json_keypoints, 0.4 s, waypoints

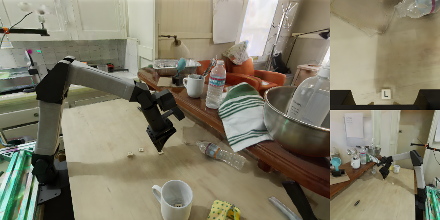R 395 -126 34, 40 -6 -92, -16 -99 0, 35. Camera 125 -590 488, 48 74 -47, 85 -53 3
{"arm": {"points": [347.3, -118.3, 144.2, 399.1, -98.5, 34.3, 390.5, -152.6, 34.2]}}

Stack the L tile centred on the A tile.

{"arm": {"points": [354.6, -124.2, 131.7, 408.1, -105.5, 22.5, 399.9, -159.3, 22.8]}}
